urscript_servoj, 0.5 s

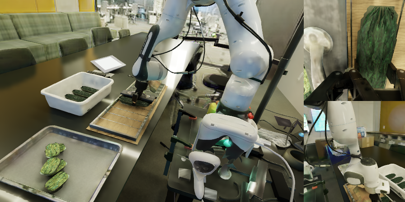R joints -18 36 8 -136 23 183 -41, 507 -110 38, 20 2 -98, -11 99 0, 45. Camera 123 716 586, 28 -82 -50, -92 -38 12
servoj([-0.3145, 0.6362, 0.1416, -2.3673, 0.4052, 3.1968, -0.7221])
rq_move(124)

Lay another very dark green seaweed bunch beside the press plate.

servoj([-0.3136, 0.6280, 0.1406, -2.3740, 0.4036, 3.1939, -0.7219])
rq_move(241)
